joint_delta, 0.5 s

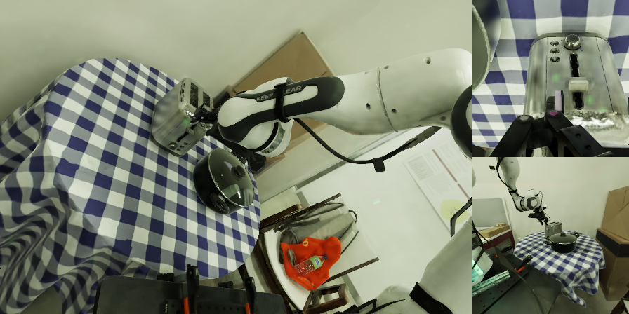R joints 31 28 -19 -131 12 180 10, 615 94 199, 40 -2 -92, 10 99 2, 60. Camera 18 512 612, 62 -64 -46, -15 -67 73

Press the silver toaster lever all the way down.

R509518484516484502521499
